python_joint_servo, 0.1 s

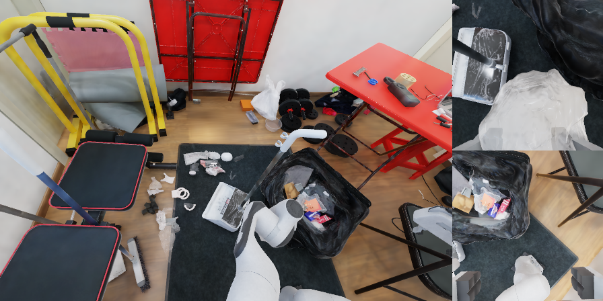R joints -21 -39 -16 -97 -11 60 56, 152 -472 694, 0 0 -100, -76 -64 0, 78. L joints -39 -6 -8 -130 4 127 22, 356 -122 319, 10 1 -100, -45 -89 -5, 40. Camera 177 237 1203, 56 -21 -80, -17 -98 13
right.servo_j([-0.365, -0.681, -0.272, -1.698, -0.196, 1.047, 0.981])
right.gripper.move(0.078)
left.servo_j([-0.681, -0.104, -0.145, -2.264, 0.077, 2.220, 0.387])
left.gripper.move(0.040)

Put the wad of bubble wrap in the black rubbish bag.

left.servo_j([-0.723, 0.113, -0.195, -1.986, 0.108, 2.211, 0.515])
left.gripper.move(0.037)
